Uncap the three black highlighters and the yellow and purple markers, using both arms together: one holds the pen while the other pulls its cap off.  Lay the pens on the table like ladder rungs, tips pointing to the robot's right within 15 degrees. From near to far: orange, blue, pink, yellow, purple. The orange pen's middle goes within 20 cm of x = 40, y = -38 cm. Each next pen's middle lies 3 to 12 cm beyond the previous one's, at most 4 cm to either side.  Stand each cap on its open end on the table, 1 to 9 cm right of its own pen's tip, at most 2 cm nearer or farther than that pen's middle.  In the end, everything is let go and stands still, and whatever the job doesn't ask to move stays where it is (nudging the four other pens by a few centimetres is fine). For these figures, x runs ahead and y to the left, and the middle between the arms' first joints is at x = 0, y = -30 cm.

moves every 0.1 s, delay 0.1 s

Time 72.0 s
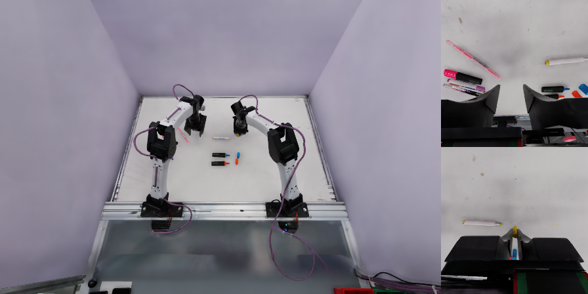C561 R523737402495594534600505501012 L459729400496598519599506491055

R506525492496500493490 L466485506513469506500
R506525491496500493490 L465485507514469506500
R506525491496500493490 L464486507515470506500
R506525491496500493490 L464486507516470506500
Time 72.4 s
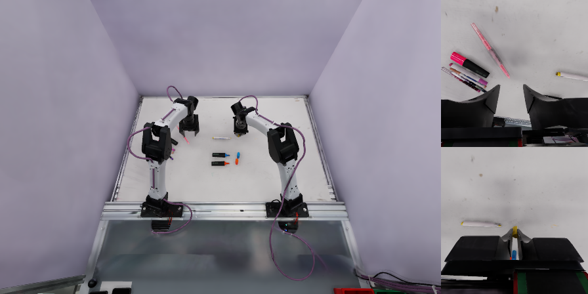C561 R523738403496594535600504501012 L450729400485596523598511519055

R505524490496500494490 L464486507517470506500
R504517491496500496490 L464486508518470506500
R503506496 L465487508519470506500
R502503498 L464488508519470506500
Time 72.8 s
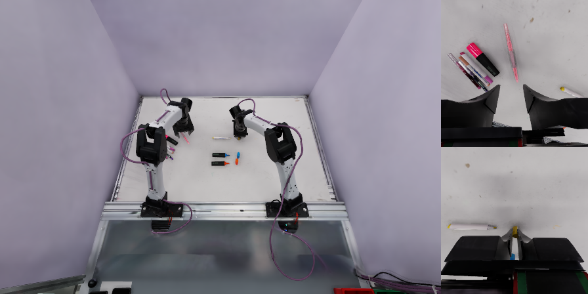C561 R524743401501595533600499501012 L441729399474593526589512544055

R502503498 L465490508520471505500
R502503498 L465491508521471505500
R502503498 L468494508521473505500
R502503498 L472495509520475505500
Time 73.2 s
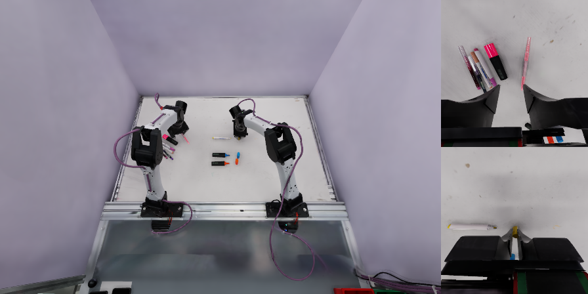C561 R524743401501595533600499501012 L433730398464589529574508567055

R502503498 L476495510519479505500
R502503498 L481492510515485504500
R502503498 L482491509514487504500
R502503498 L483490509514488504500
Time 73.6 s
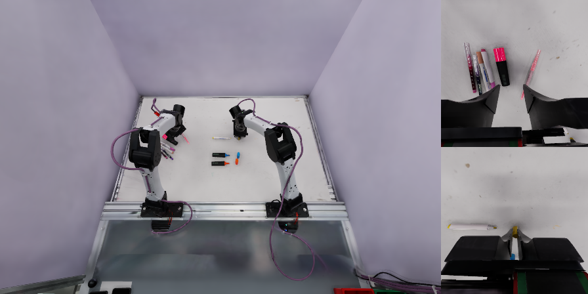C561 R524743401501595533600499501012 L429732398457585531562502579055

R502503498 L483492506513488504500
R502503498 L483493505512488504500
R502503498 L483493506512488504500
R502503498 L483492506512489504500
